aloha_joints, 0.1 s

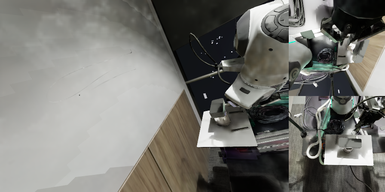R joints 39 -13 13 -170 -41 126 -4, 222 85 151, 24 -63 -74, 97 7 25, 25. Camera 238 599 437, 60 -78 -17, -76 -48 -45
[0.684, -0.223, 0.232, -2.968, -0.713, 2.192, -0.065, 0.28]

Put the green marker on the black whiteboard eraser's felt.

[0.701, -0.121, 0.292, -3.018, -0.833, 2.221, 0.179, 0.29]
